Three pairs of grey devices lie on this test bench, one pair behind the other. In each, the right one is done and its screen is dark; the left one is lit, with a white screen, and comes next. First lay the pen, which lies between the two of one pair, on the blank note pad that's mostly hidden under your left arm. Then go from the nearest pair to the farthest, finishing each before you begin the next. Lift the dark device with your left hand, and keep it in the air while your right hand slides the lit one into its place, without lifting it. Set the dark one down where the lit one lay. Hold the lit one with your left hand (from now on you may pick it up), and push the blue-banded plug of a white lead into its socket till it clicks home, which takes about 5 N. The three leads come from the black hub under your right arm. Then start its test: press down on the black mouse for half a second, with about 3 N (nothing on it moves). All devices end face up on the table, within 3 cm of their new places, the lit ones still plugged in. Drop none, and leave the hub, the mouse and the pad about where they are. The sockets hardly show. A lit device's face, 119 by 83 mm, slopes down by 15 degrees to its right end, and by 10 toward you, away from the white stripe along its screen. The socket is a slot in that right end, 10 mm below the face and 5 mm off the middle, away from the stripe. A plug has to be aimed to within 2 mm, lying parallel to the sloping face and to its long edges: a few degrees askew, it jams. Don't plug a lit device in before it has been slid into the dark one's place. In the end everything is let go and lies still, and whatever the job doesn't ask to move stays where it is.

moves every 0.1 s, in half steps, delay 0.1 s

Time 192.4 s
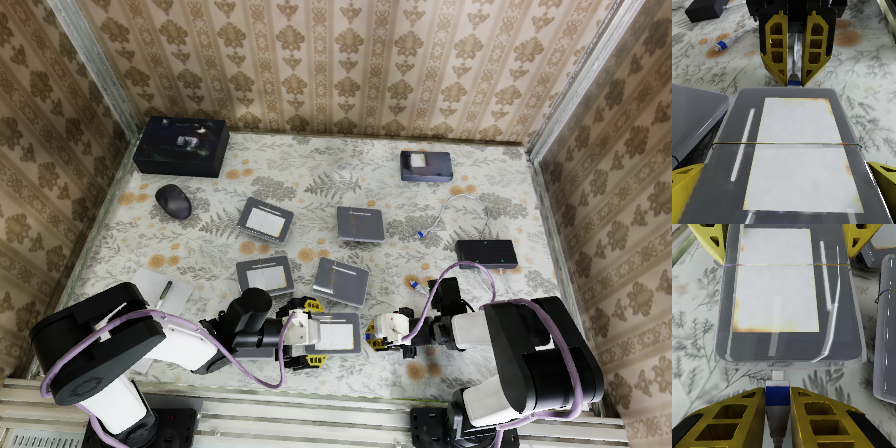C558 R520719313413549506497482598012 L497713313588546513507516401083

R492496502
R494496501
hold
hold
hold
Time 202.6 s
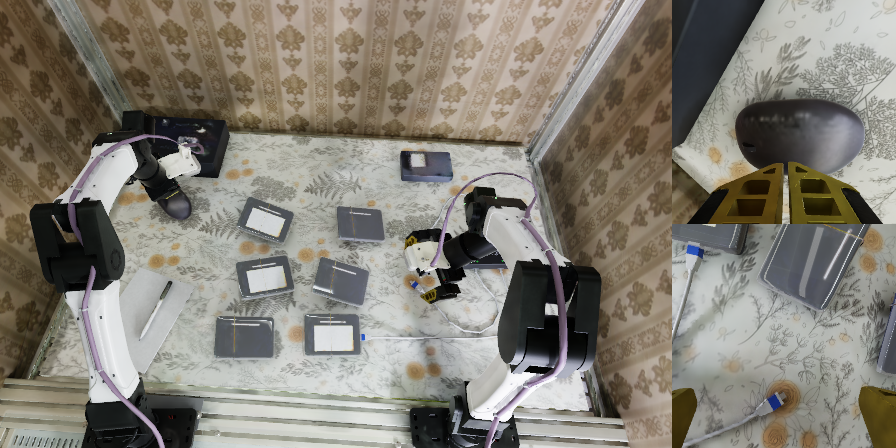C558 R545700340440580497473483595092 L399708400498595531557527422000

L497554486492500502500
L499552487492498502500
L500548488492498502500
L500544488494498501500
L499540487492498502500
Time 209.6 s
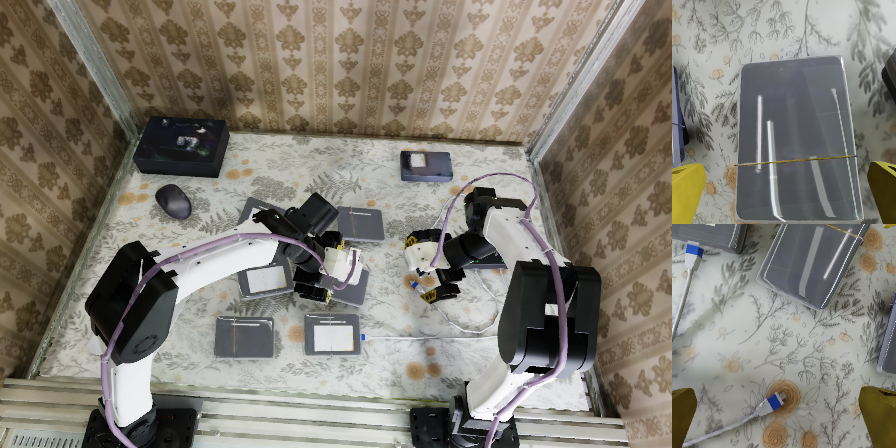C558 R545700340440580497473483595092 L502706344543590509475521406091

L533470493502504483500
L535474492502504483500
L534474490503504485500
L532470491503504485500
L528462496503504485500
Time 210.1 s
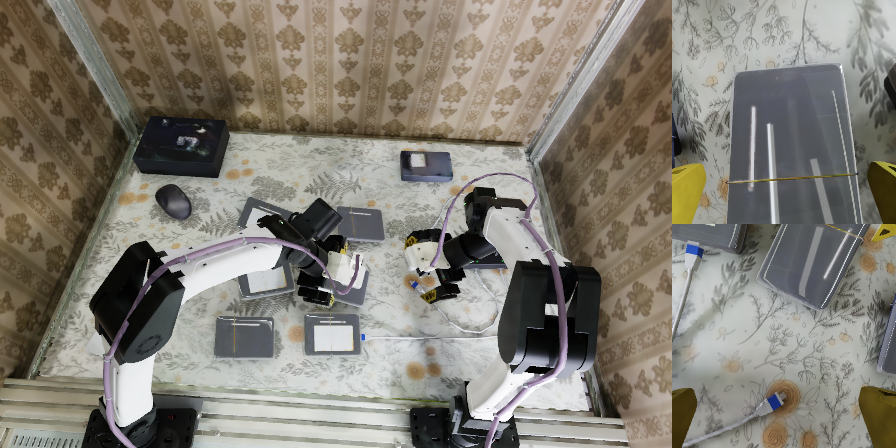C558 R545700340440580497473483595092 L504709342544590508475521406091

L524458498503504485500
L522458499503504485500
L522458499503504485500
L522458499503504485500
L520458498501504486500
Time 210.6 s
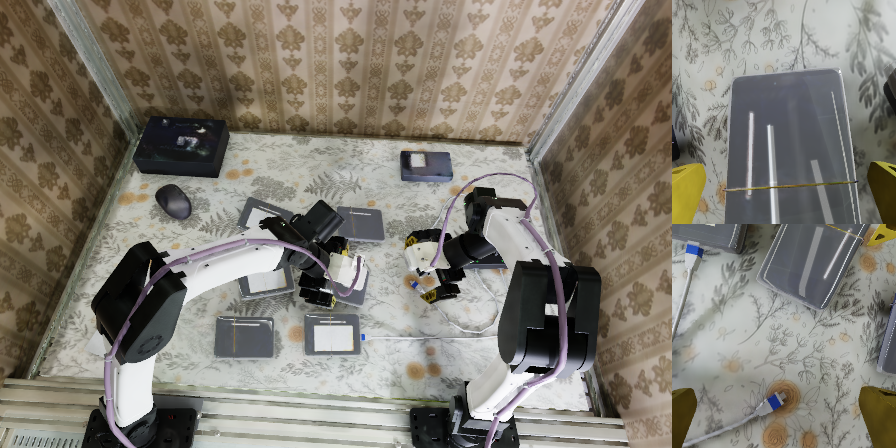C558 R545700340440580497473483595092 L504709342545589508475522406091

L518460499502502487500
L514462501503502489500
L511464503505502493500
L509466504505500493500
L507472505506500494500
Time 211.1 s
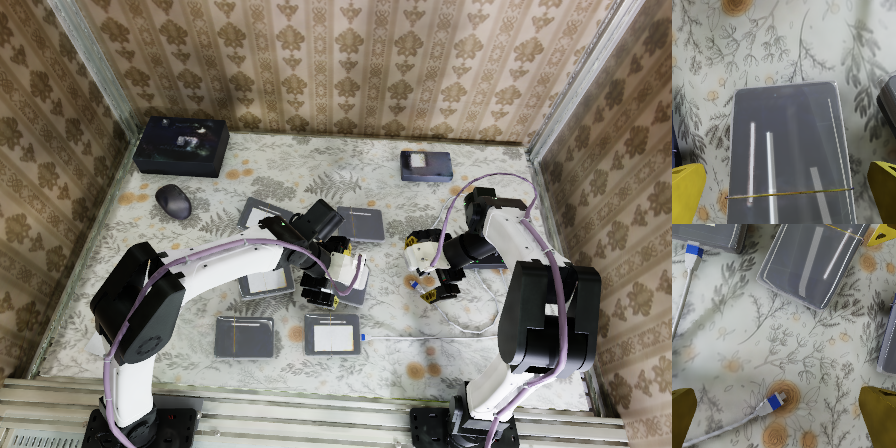C558 R545700340440580497473483595092 L506706342548587507475522406091

L504484503
L501496502
L499504503
L499504503
L499504503
L499504503
L498506501
L498506501
L498506501
L498506501
L498506501
L498510505497492502500
L500514509494486501500
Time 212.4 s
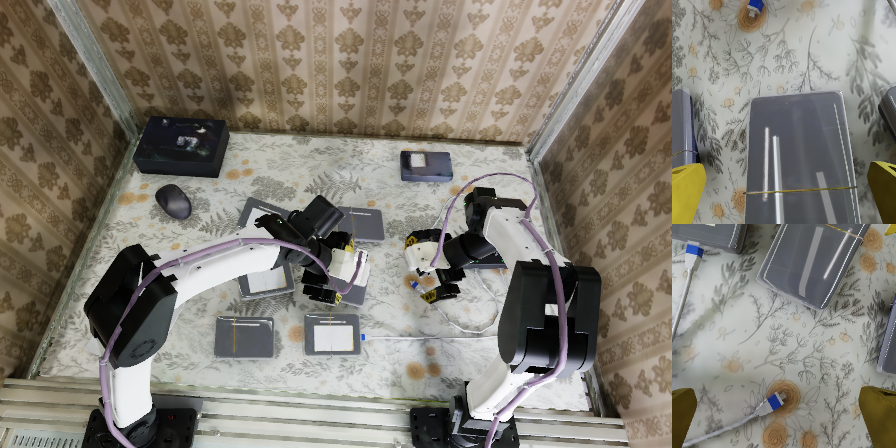C558 R545700340440580497473483595092 L507703342550586509475524406091

L499526507493486504500
L497536506494490506500
L495550503492494509500
L492562502491496512500
L491562500492496514500
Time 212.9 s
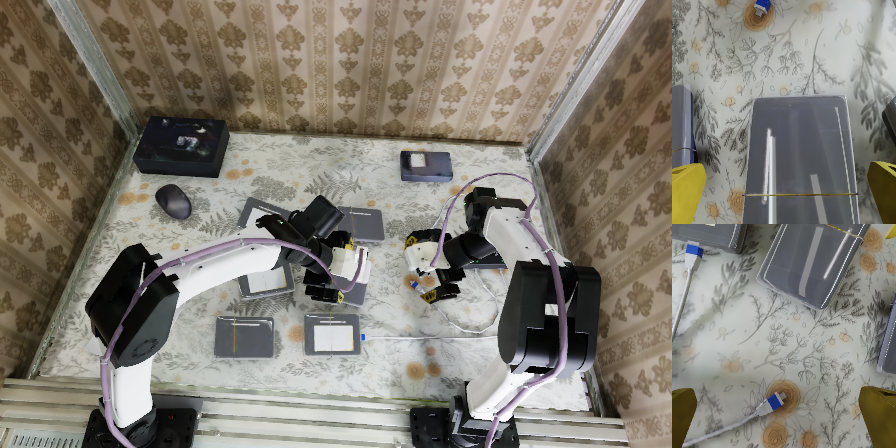C558 R545700340440580497473483595092 L508705343550586509480522404091

L491556500493498513500
L491546500494498510500
L491546500494498510500
L491546500494498510500
L491544500494498510500
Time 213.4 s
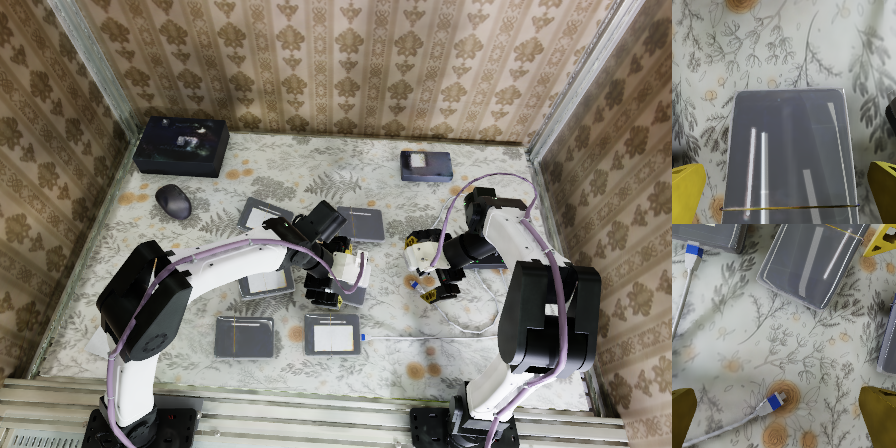C558 R545700340440580497473483595092 L507710342547588506479518404091

L492544502496498509500
L496544505496496509500
L496540505497496506500
L493536504497496506500
L493530504498498508500
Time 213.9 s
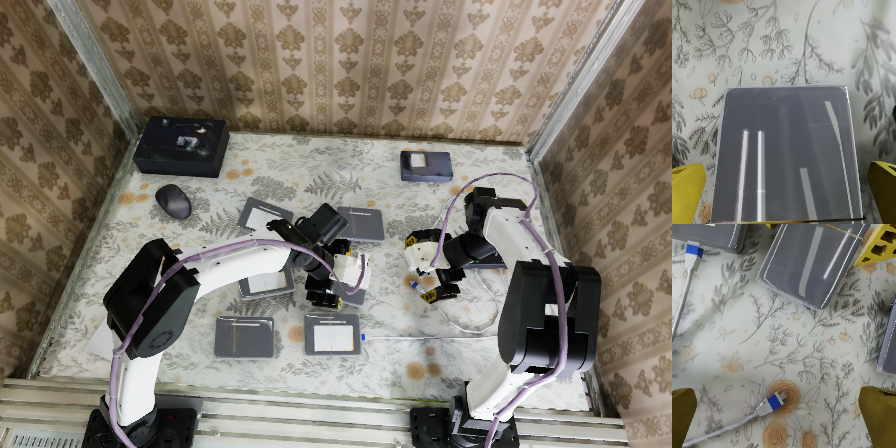C558 R545700340440580497473483595092 L507713342547588506480517403091

L492530502498498508500
L491530500498498508500
L491530500498498508500
L491528500498498508500
L493518499498498505500
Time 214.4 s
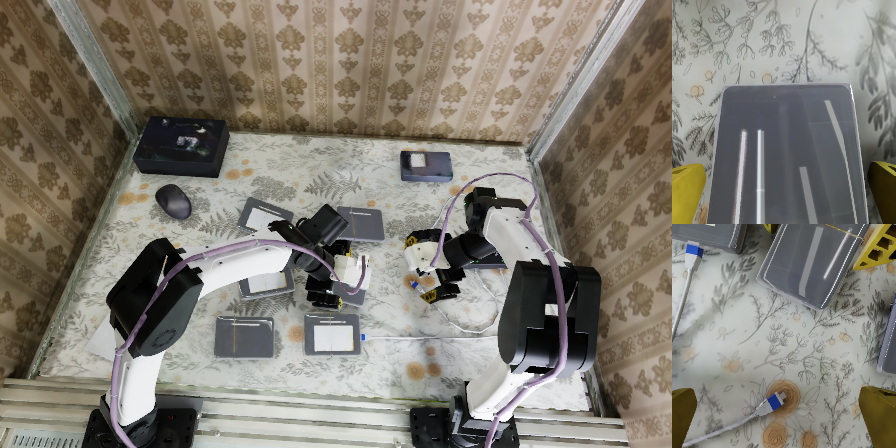C558 R545700340440580497473483595092 L507716343545589505480516403091

L496508500
hold
hold
hold
L499500498498500501460
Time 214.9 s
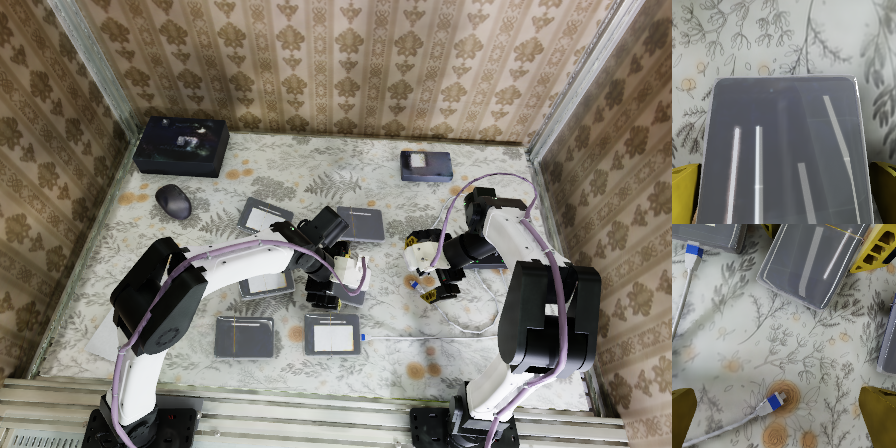C558 R545700340440580497473483595092 L506716343544590506481516403091

L499500498498500501460
L498500497498500501460
L498500497498500501460
L498500497498500501460
L499476498
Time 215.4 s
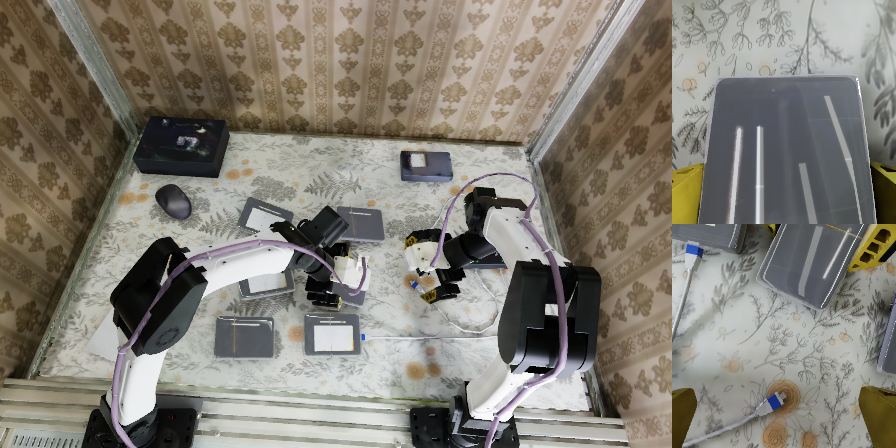C558 R545700340440580497473483595092 L506716343544590506481516403083

L498452501
L494424501
L491402505
L489402504
R478498501 L469396502504502495490
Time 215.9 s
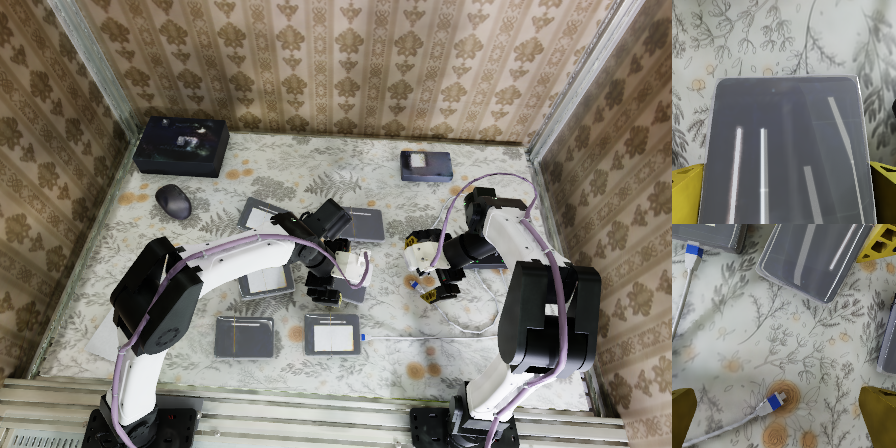C558 R545700340440580497473483595092 L506711343541591503480512403083

R458496503501498502500 L449386503505502493490
R450496505 L443388505507502492490
R429496508504498503500 L432396506508502489490
R416494510505502504500 L427412500506504490490
R408492513506502506500 L421428494504506491490
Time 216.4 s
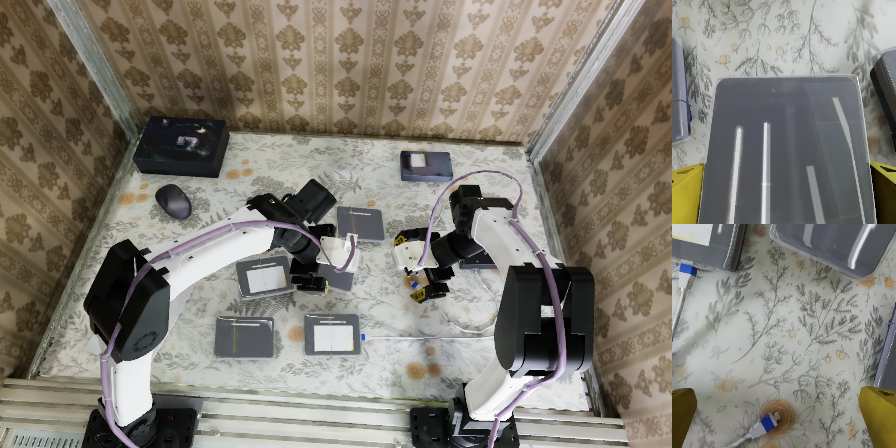C558 R536700340441580496472484594092 L496698345541591506484514402083

R406490516507504508500 L413448487501504493490
R406490521507506508500 L411460484501500493490
R405492519507506508500 L413466480501498493490
R402490521508506507500 L415468484502494492490
R402490521508506507500 L417468487503490489490
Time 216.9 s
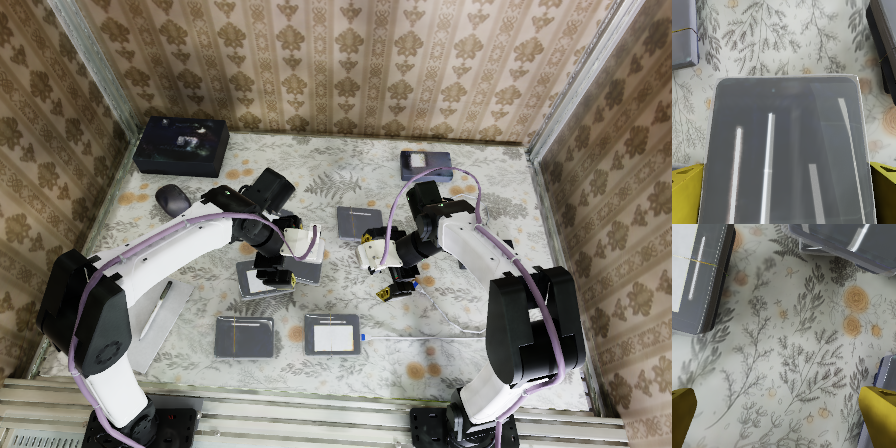C558 R518698341438579497471481594092 L478695346538592508491512401083

R404490524508506507500 L417472487505488488490
R404490529510506506500 L418476489505486488490
R402490534512506505500 L420476492508486489490
R399492541513506502500 L426476498509488488490
R400502542512508500500 L426476498509488488490
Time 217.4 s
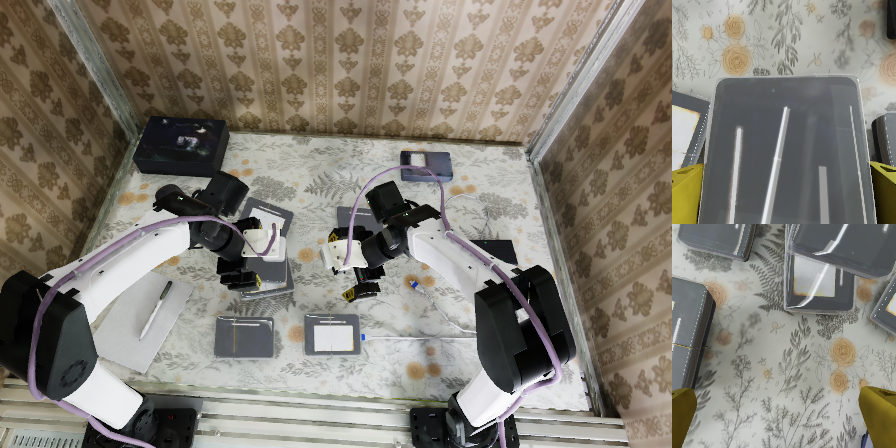C558 R502696340435576497472479594092 L460695344536593511505510401083

R399508541512508500500 L426478498511488487490
R402510539512508500500 L427480497511488487490
R402512539512508500500 L430480498512488489490
R407516539512508500500 L438480500512490489490
R415518536512508500500 L450480501512494489490
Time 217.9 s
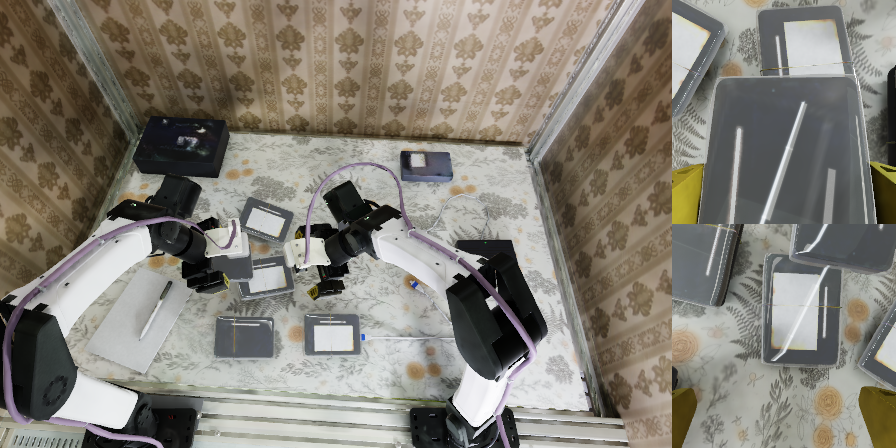C558 R483696341435576498472478594092 L441696345534592518522510403083

R432518534512508500500 L465480499512498489490
R441516533512506500500 L480480497513502490490
R448516534513506502500 L490480494511504491490
R449516531513504502500 L494478497511504491490
R454518528512504500500 L494478497510504490490
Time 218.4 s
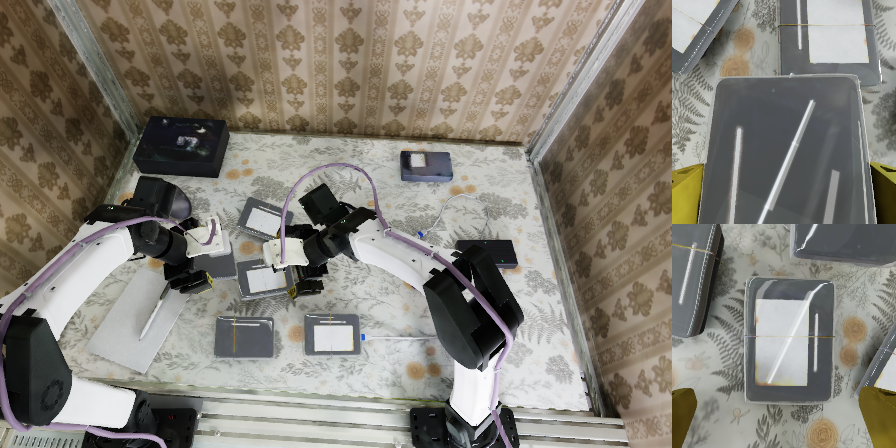C558 R475699342435576499473479594092 L434696345533592520528511405083

R456514527512504500500 L495480496510504490490
R458512528513504502500 L497480495510504490490
R460514527513504502500 L503480494511506491490
R460516527513502502500 L506478494511508491490
R462516526512502500500 L507478496511508491490
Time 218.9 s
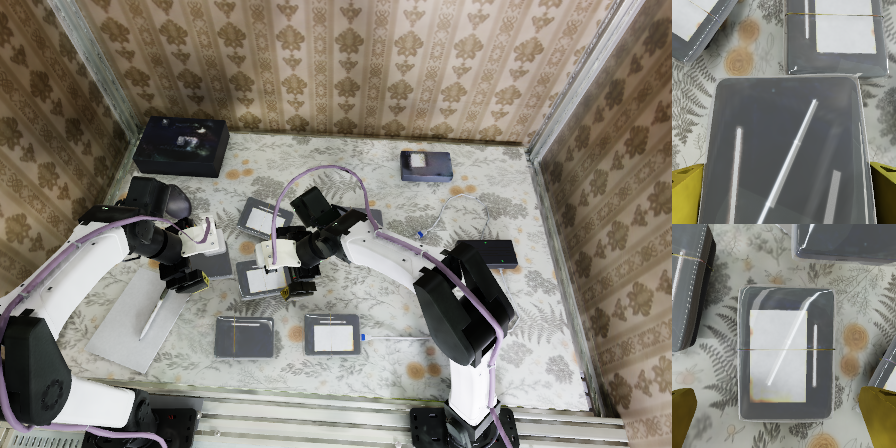C558 R472701342435576499474479594092 L432696345533592521529511405083

R466512526512502500500 L507478496511508491490
R471508526513502502500 L507478496511506491490
R473506525513502502500 L508482498509506492490
R474508524513502502500 L507488501506504494490
R474508524512502500500 L504496503
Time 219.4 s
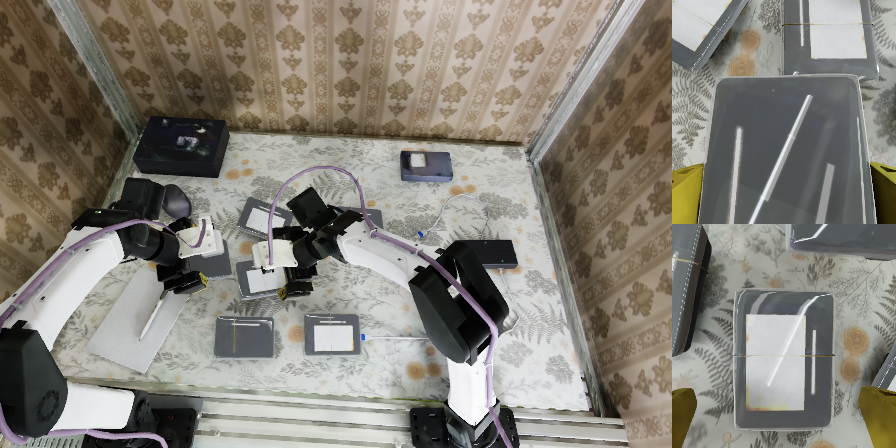C558 R470701343435576500474478594092 L433693344536590523527514405083

R477508520510502501500
R486502515507502501500
R494498510
R498498505
hold
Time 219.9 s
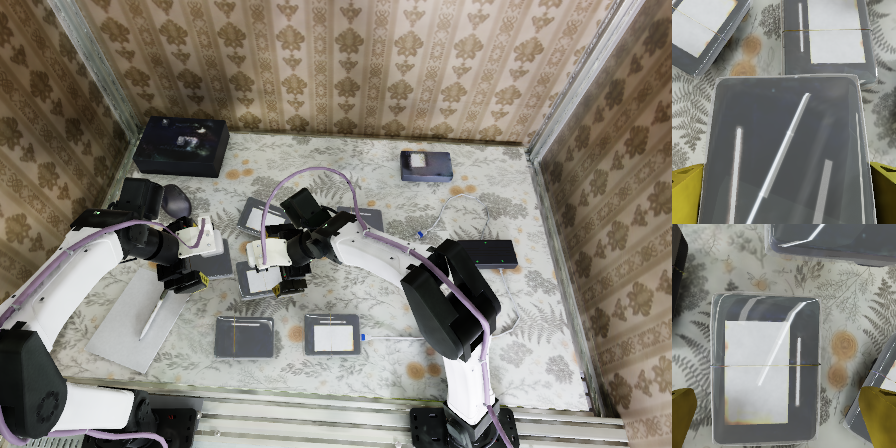C558 R468702346434575504475474593092 L433693345537590524527514405083

hold
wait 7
R496518497496498500500
R493534495491498500500
R493546492488498500500
R493542492488498500500
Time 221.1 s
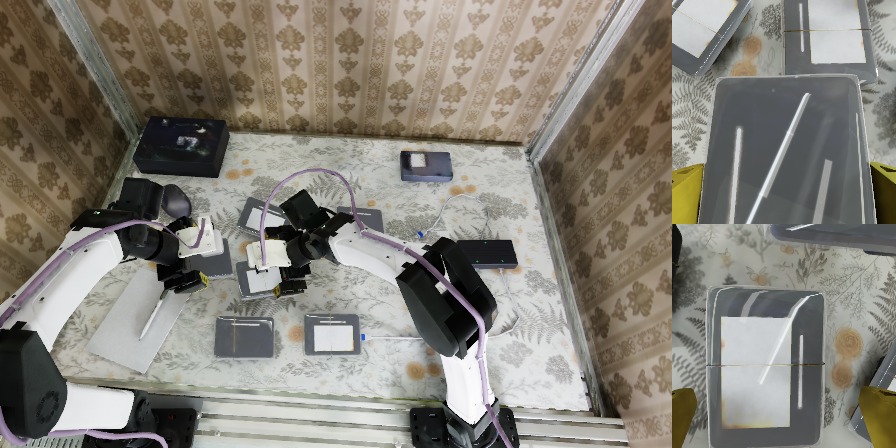C558 R468708345437577502475477594092 L433693345537590524527514405083

R495528491491498500500
R495520491492498502500
R495514491494498501500
R495514491494496501500
R497514490494496501500
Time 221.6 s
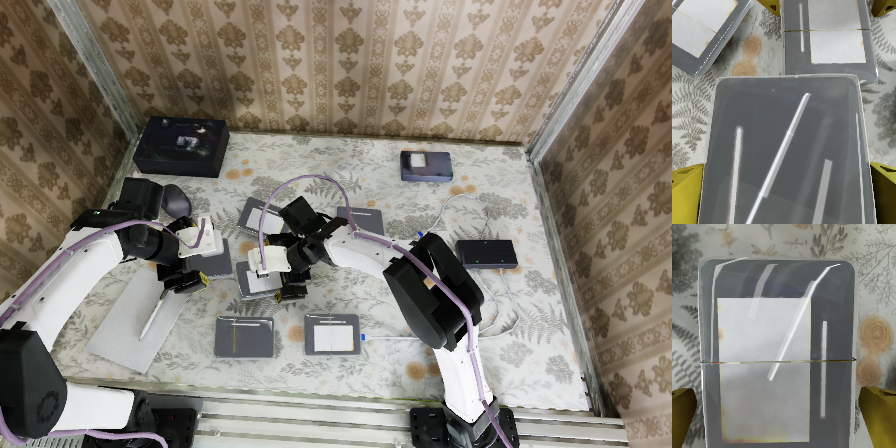C558 R468713345439579499475481595093 L433693345537590524527514405083

R495512491495496503500
R493508495496498505500
R491508496496498505500
R491506496496498505500
R492502493496498505500
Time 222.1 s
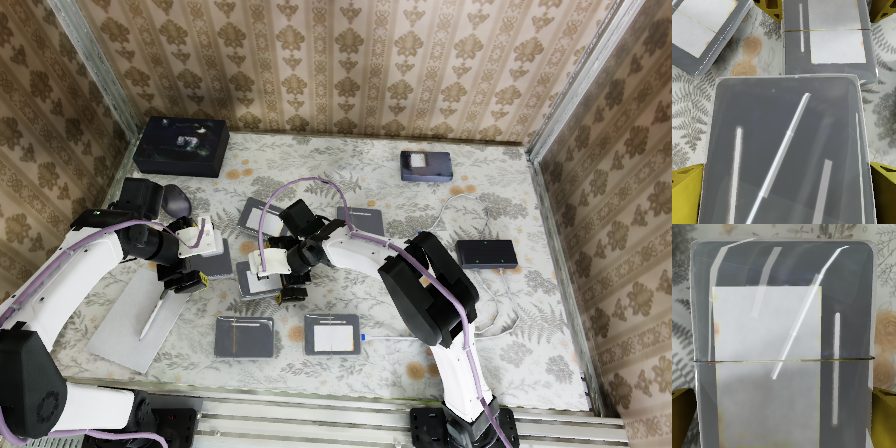C558 R468716345440580498475483595093 L433693345537590524527514405083

R492496493497498506500
R492494493497498506500
R492494493497496506500
R493494492496496505500
R493496492496496505500
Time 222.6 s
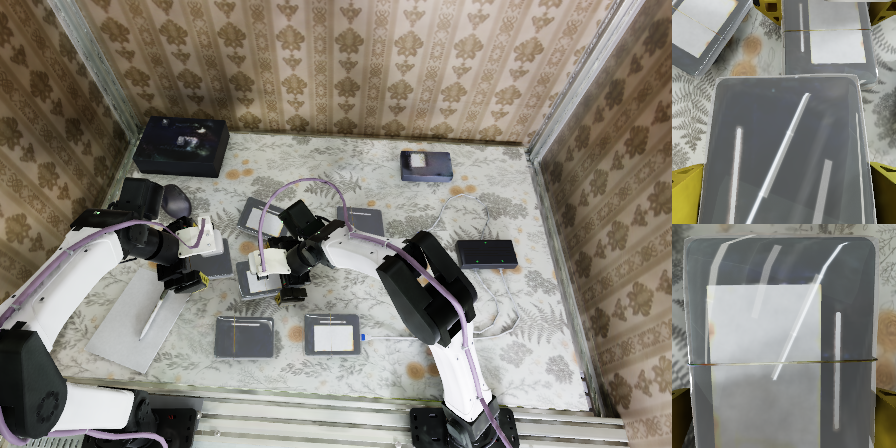C558 R468716345439579498475483595093 L433693345537590524527514405083

R496496493
R498498497
hold
hold
R499498498498498501460
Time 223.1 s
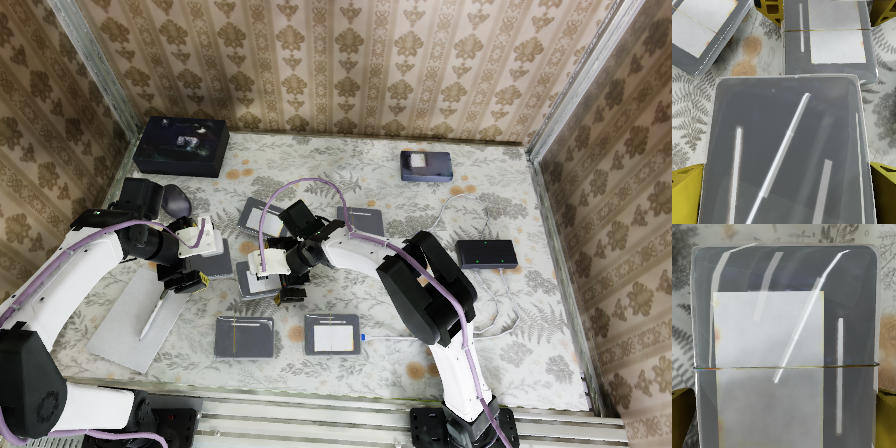C558 R467716345438579497475484595093 L433693345537590524527514405083

R499498498498498501460
R502502492497498499460
R503502496499500498460
R503502496499500498460
R521502497499504498490
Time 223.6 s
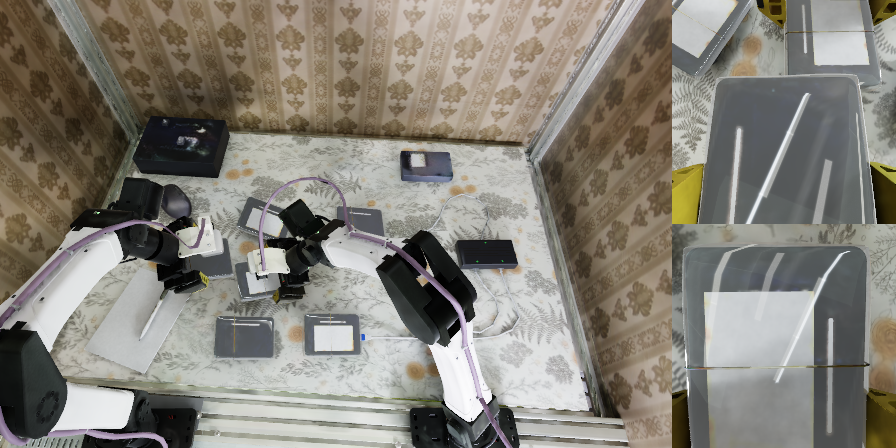C558 R467716345437578497475483595083 L433693345537590524527514405083

R539504501499510498490
R567504501499516498490
R593506498498522497490
R592508501496524493490
R604510506496528489490
R609510505498530488490
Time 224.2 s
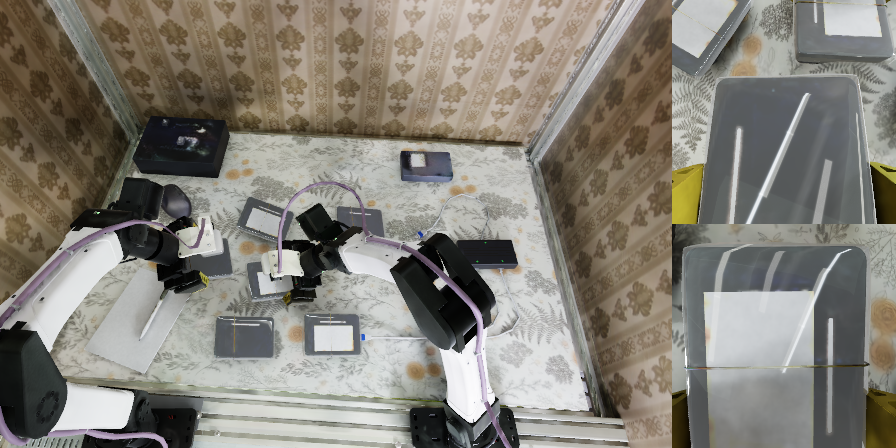C558 R475715344432574500480482596083 L433693345537590524527514405083

R612510504499530487490
R620510506498532485490 L521504500
R620510506498532485490 L539506501
R615510504500530484490 L547508501
R609510503501528486490 L564512500
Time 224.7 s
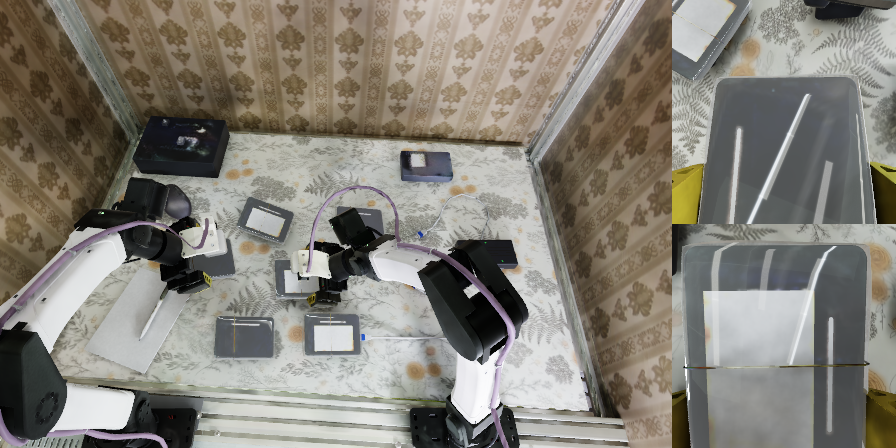C558 R489715344433574506491484598083 L436693344537590523526514405083

R602510502503524485490 L574518504
R599508504501524486490 L576520505
R588508506502522483490 L578532509
R581508505502520483490 L575540511502494499490
R570508502503516485490 L569542512503494501490
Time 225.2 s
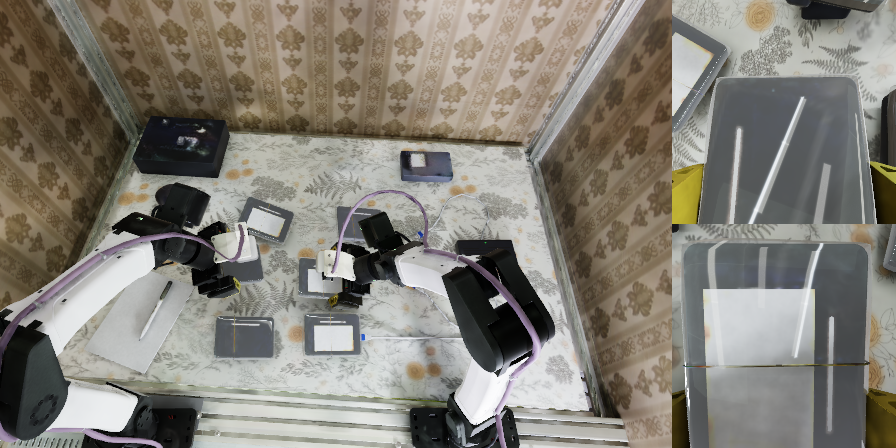C558 R501715343433573511499484599083 L451696343538590522524513404083

R563508501503514485490 L561550514503494501490
R555508504503514485490 L552552519504494500490
R548508503503512485490 L538544518506494499490
R546508504502512483490 L523544517506494499490
R546508504502514483490 L516540516509496500490
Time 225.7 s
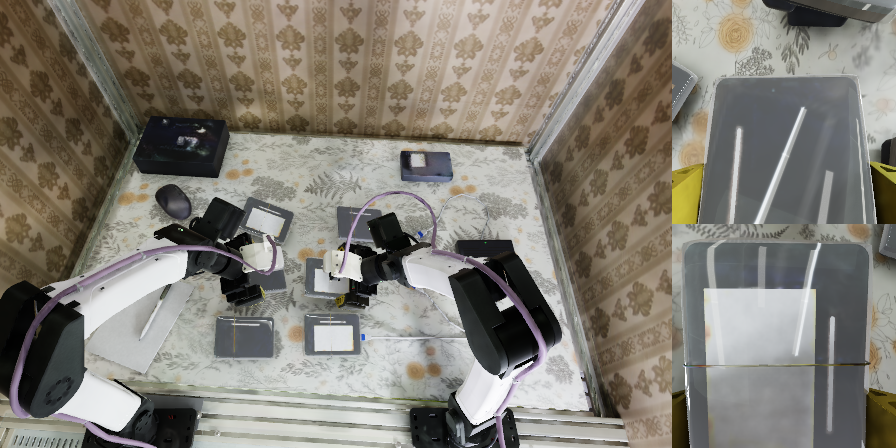C558 R504715343433573512500484599083 L461706342537591521525512404083

R546508504500514484490 L512536516507498501490
R546508504500514484490 L511536512507500501490
R539508503501512486490 L510530513506500499490
R524506502501508490490 L510526510506500499490
R513506502502506492490 L510524510
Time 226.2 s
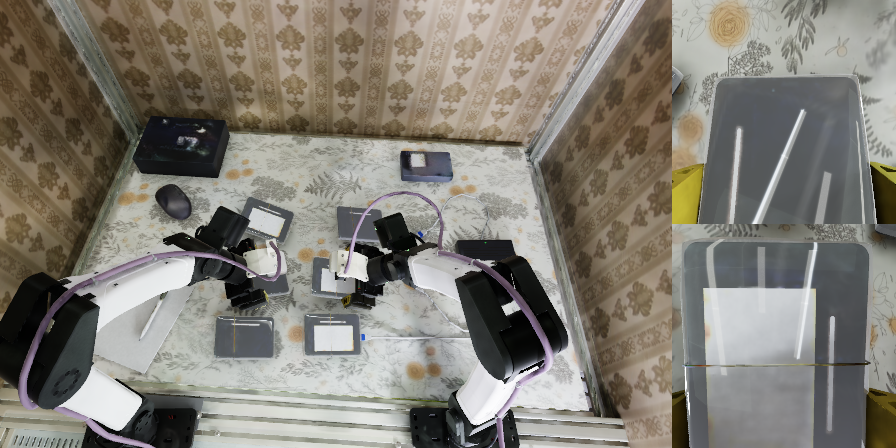C558 R509716343437576515503484599083 L461712343536590522526513404083

R508504502502504495490 L510524510
R505504502 L508524509
R502504503 L508522507
R501502502 L508518507
L508516507
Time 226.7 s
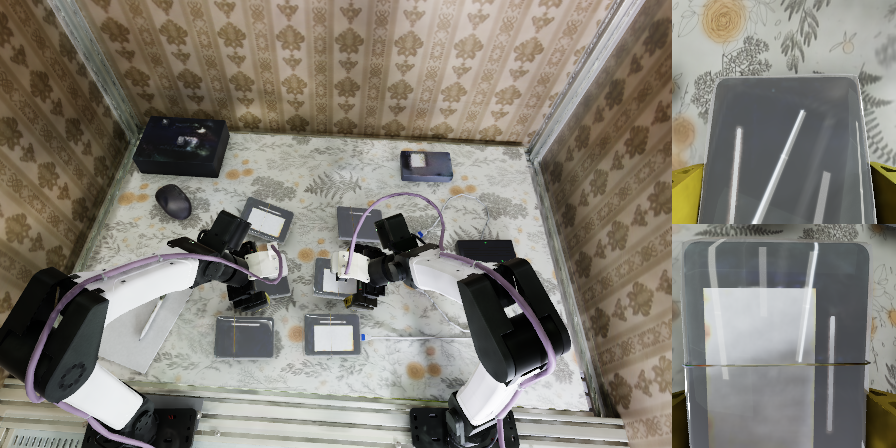C558 R509716343438577515504483599083 L461715343537590523527513404083

L508512507
L506512503
L506510503
L506510503
L506510503
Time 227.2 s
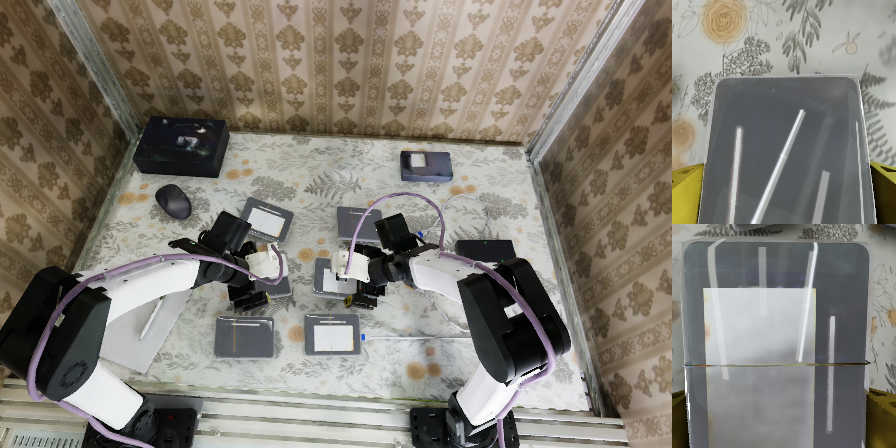C558 R509716343438577515504484599083 L462716344537590523527514405083

L506510503
L504508503
L502504503
hold
hold
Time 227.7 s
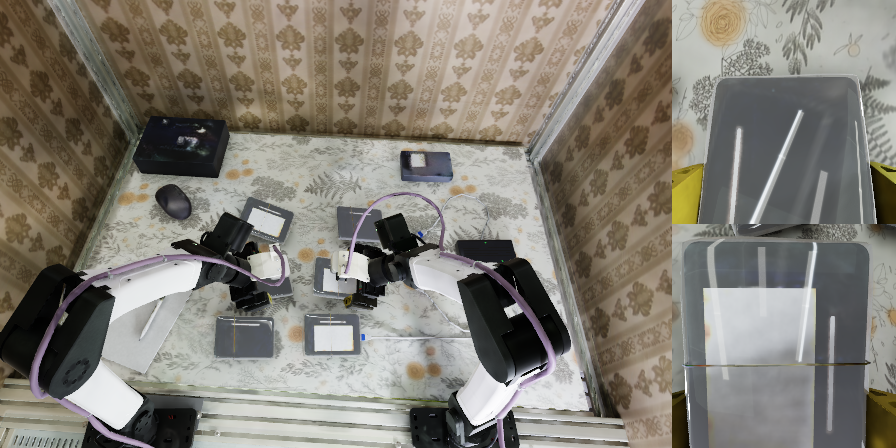C558 R509716343438577516505484599083 L462717344537590524526515405083

hold
hold
hold
R503502501499500498514 L499502498498500501514
R503502501500500500511 L499502498498500501510
R501502502500500500510 L499502498498500501509
